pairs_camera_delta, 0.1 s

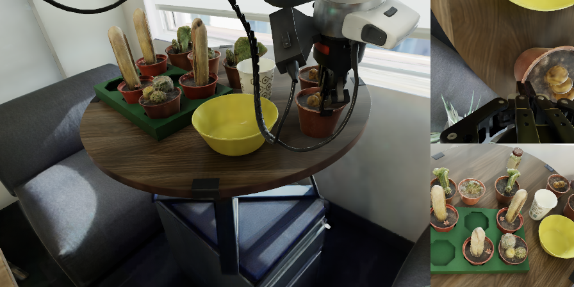R 208 -64 551, 14 64 75, 6 -76 64, 4. Camera 379, -11 -80 -59

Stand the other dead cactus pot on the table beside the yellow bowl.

position x=-3 y=+2 z=+1 rotation rx=-0.1 ry=+0.0 rz=+0.1 grip=-2
